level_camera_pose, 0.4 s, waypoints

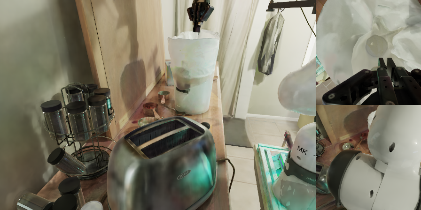R 157 72 870, -16 97 -18, -55 7 83, 9. Camera 426, -1 43 90, 100 2 0
R539518468484597482445507583009

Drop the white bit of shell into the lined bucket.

R540519464484597483446506584000
